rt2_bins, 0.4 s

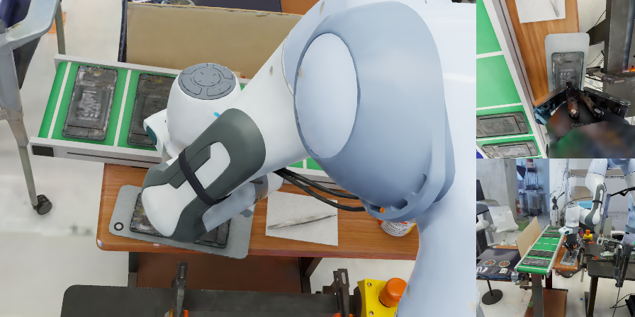R 459 116 24, -1 0 -100, -97 24 1, 0. Camera 1 200 893, 54 -18 -82, -9 -98 15

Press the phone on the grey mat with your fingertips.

0 134 130 143 128 128 129 138
